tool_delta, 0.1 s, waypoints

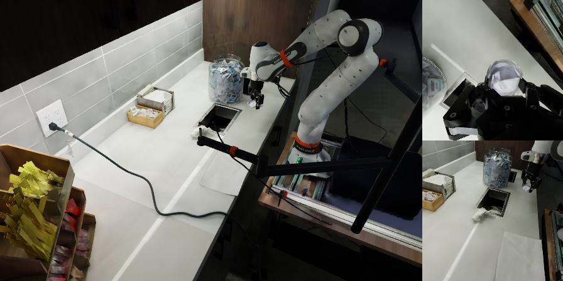R 253 821 1366, 4 100 5, 31 4 -95, 66. Camera 928, 1 62 79, 100 -2 0

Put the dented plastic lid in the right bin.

R541440505500498496459
